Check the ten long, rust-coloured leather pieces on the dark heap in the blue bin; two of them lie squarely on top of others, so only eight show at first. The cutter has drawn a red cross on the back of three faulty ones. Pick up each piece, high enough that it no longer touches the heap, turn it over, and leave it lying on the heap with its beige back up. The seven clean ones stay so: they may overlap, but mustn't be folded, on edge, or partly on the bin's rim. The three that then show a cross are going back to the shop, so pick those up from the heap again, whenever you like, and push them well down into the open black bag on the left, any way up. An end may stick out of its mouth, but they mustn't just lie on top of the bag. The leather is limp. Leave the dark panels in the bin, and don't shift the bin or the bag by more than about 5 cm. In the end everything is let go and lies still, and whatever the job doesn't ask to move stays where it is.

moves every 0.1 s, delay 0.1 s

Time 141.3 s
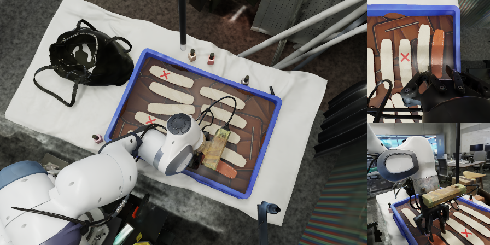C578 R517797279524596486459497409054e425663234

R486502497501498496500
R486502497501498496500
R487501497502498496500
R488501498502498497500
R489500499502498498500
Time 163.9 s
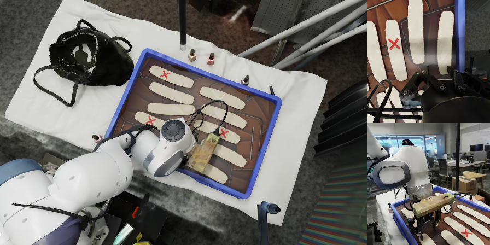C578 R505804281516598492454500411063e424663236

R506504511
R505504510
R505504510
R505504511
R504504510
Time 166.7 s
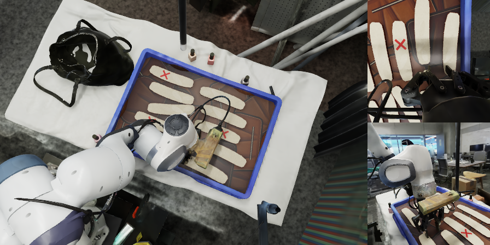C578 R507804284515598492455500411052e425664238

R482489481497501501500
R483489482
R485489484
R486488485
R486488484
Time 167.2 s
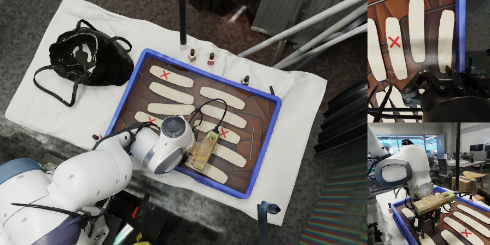C578 R504804281514599491455498411052e424663236

R488488486
R489489487
R490489489
R491490490
R492490490
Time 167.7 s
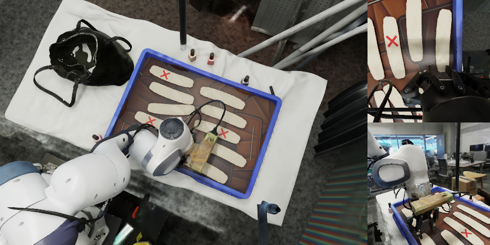C578 R503804280514599491455498411052e423662234

R492490490
R493490492
R494491495
R496494498
R497498501
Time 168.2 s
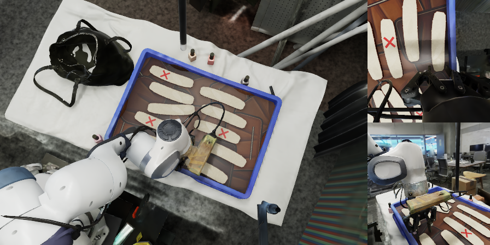C578 R501802278514598489454497411052e421661231

R499501502
R500503502
R501503502
R502503501
R503503501
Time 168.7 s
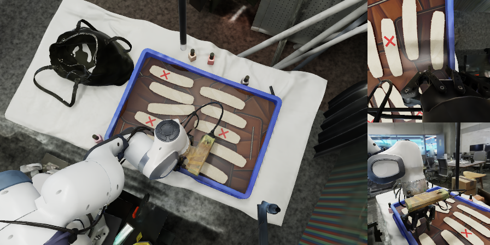C578 R500800277514598490454498411052e420661230

R503503501
R503503501
R503502501
R503502501
R503501502
R503500502
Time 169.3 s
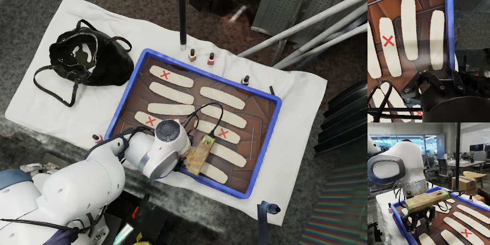C578 R500801277514598489454497411052e420661230

R503499502
R502499502
hold
hold
hold
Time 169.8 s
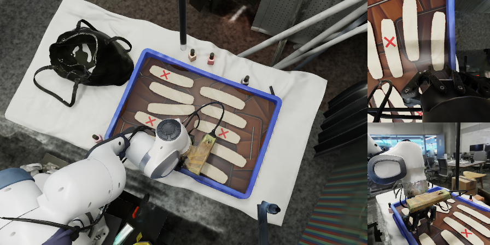C578 R501801278514598489454497411052e421661231

hold
R499504501500500502500
R500507501501500504500
R500508501502500504500
R501509501501499504500
R501510501
R502508501501498501500
R502506502502498500500
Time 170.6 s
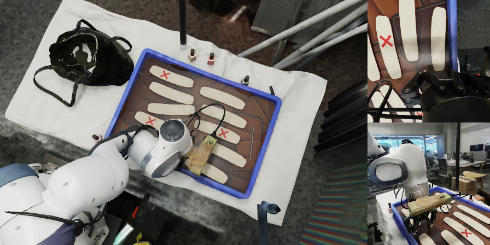C578 R501804278511599489453496412052e422662233

R502505503504498500500
R501504503505498499500
R500503502504498500500
R499502500503498500500
R498502498
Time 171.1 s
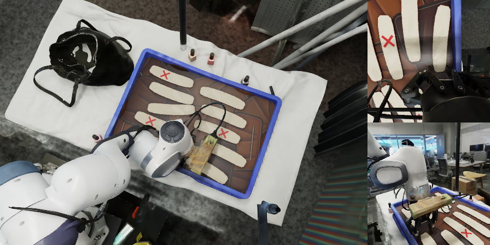C578 R502805279513599492453499412052e423662235

R498501498
R498501497
R498501497
R498500497
R497500497
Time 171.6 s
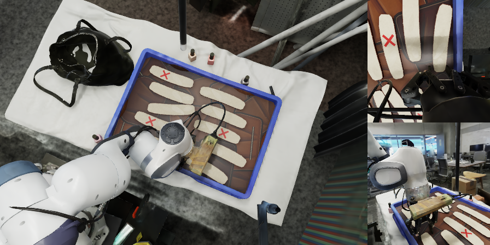C578 R502805279513599493454500411052e423662235

R497500497
R497500498
R497500498
R497500499
R497500500
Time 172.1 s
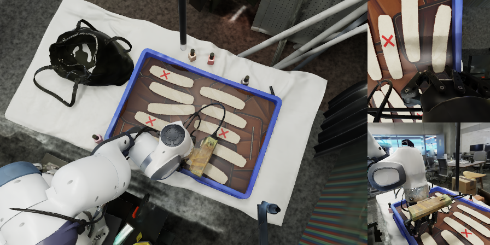C578 R502805279513599494454500411052e423662234

R498500501
R498500501
hold
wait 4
R500500500499501500473
R500500500499501500473
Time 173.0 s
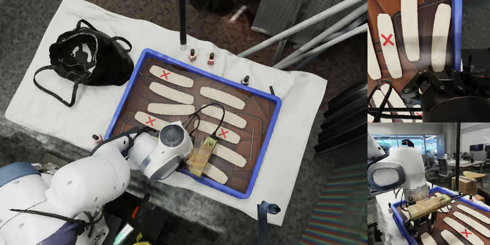C578 R501805279512599494455500411051e423662234

R500501500499501500476
R500502500499501500484
R501502500499501500484
R501502500499501500484
R501502500
R501502500
R501502500
R501502500
R503489500
R506475500
R513454499
R522434499
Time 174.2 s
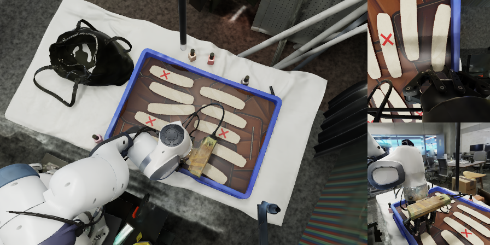C578 R501804278511599493454499411041e422662232

R531421496
R536416491
R541419485501496501490
R545424481502492504490
R552433479503491506490
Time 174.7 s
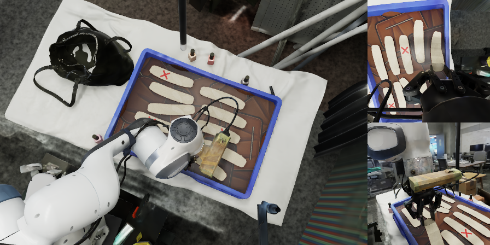C578 R509779277510599494454500411041e416659222

R557439479504490507490
R554453483502493505490
R549467488501495503490
R542480493499497502490
R534488497
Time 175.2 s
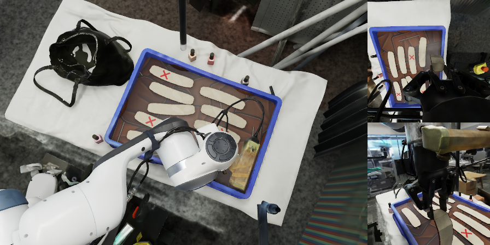C578 R523761269505600500462502408041e417659220

R530491497
R527492497
R525491496
R523491496
R522490496
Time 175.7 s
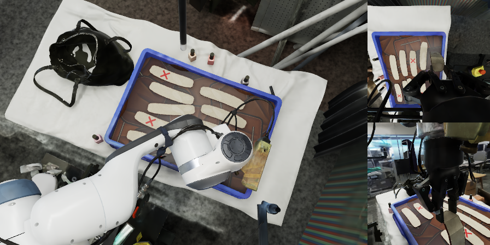C578 R531759268504600499463500407041e421660225

R521491496
R521491496
R519492496
R516492497
R513493498
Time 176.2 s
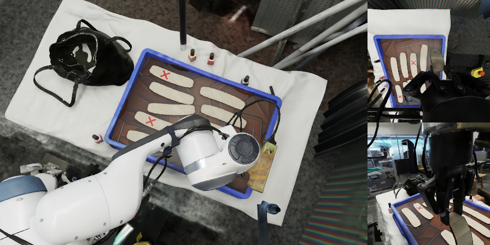C578 R534758267503600499463500407041e423661226

R512493499
R511493499
R511493499
R510494500
R507497500
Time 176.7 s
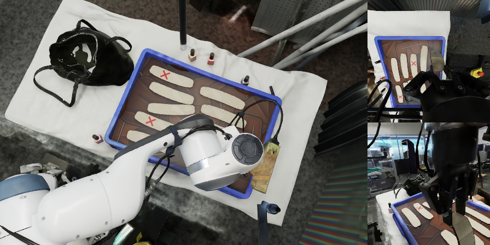C578 R536757267503600499463500407041e424661227

R503499501
hold
hold
R498500501
R498499501
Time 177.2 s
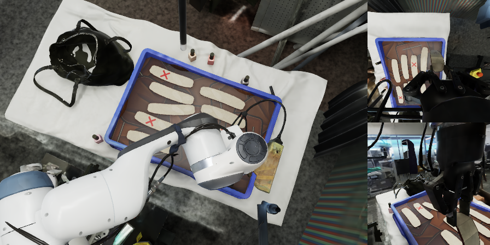C578 R538757266503600498463499407041e426662228

R498499501
R498499500
hold
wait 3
R494511502500501499490
R490523503
